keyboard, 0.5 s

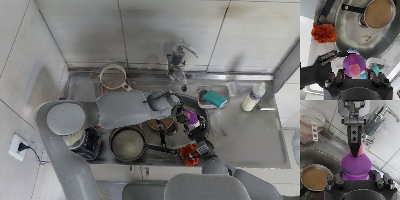R 177 1113 450, -20 43 88, 80 -45 39, 62. L 146 1048 436, 42 89 19, -33 -5 94, 50. Camera 1435, -1 90 44, 100 1 0

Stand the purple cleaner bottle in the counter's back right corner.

R> d23 r4 s1 k2 e1 j4 x40 L> a44 r47 s12 z10
